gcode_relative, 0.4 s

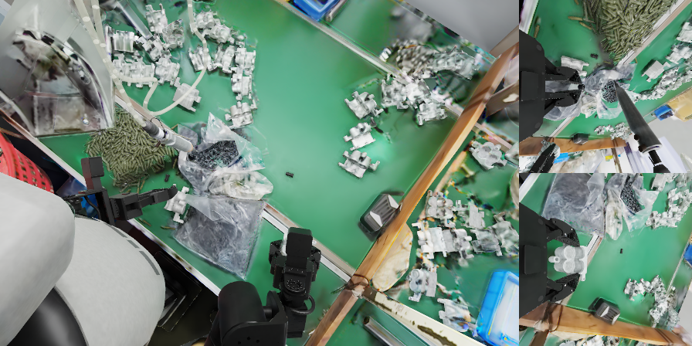R 276 -269 126, 42 13 -90, 47 -88 10, 66. L 187 84 102, 66 -27 -70, 40 -67 62, 11. Camera 245 -175 915, 16 12 -98, 61 -80 0

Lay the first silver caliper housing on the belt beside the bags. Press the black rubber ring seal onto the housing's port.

T1 G91 G1 X56.1 Y69.0 Z14.2 A11.9 B-14.7 C-11.9 S24.5
T2 G91 G1 X14.1 Y-79.4 Z9.1 A7.5 B-16.0 C-18.7 S0.0
